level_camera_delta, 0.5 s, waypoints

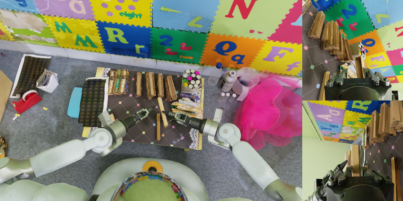R 69 1100 405, -90 19 40, 23 97 6, 23. L 10 1096 424, 68 41 60, 49 -87 3, 39. Camera 1249, 1 92 39, 100 -1 0

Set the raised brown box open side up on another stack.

R471498531495502526497 L493506444507484444501
